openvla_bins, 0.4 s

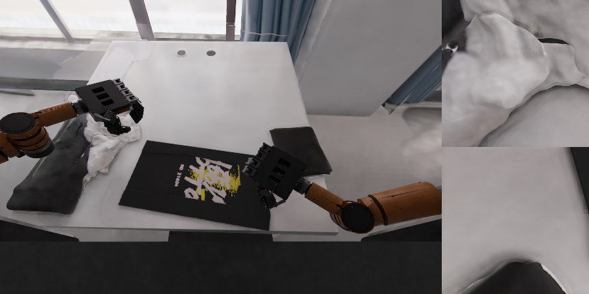R 136 123 710, 5 41 91, 31 86 -40, 30, tips -96 -78 145, -91 -107 147, -68 -125 144, -38 -90 42, -18 -109 36. L -359 -96 763, -7 59 80, 18 -79 59, 46, tips -95 75 148, -99 121 153, -77 139 149, -37 91 42, -18 109 36. Base. Head 0 58. Camera 744, 0 -53 -85

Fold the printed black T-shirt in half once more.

137 140 122 123 92 61 50 129 128 128 128 128 128 128 128 128 128 128 128 128 128 128 128 128 128 128 128 128 77 128 128 128 128 128 128 128 128 128 128 128 128 128 128 128 128 128 128 128 128
